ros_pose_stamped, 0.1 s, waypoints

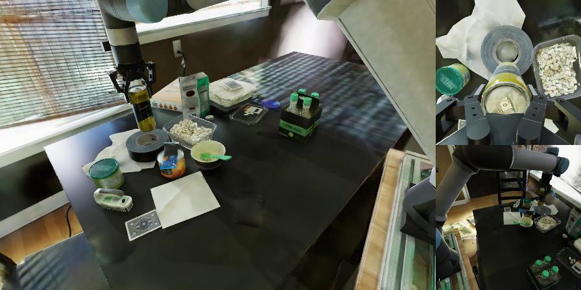R 789 121 235, 0 0 -100, -27 -96 0, 54. Camera 192 498 526, 50 -63 -60, -80 -59 -4
pose: {position: {x: 0.7890, y: 0.1214, z: 0.2351}, orientation: {x: -0.991, y: 0.137, z: 0.001, w: 0.001}}
gripper: {position: 0.0538}

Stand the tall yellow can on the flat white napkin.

pose: {position: {x: 0.6703, y: 0.1806, z: 0.2406}, orientation: {x: -0.984, y: 0.177, z: 0.001, w: -0.001}}
gripper: {position: 0.0139}
